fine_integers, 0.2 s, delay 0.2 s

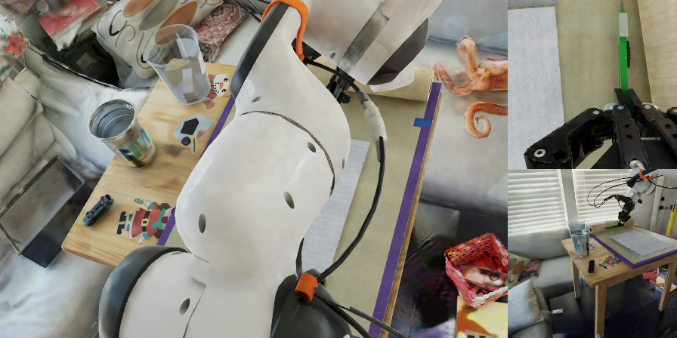R 728 -97 58, 18 43 -89, 94 -33 4, 7. Camera 151 -179 724, 51 26 -82, 13 -97 -22
72766,-9657,5826,-23051,-16454,-5953,725

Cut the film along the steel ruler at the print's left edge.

71336,-10608,4066,-24092,-14571,-6176,12
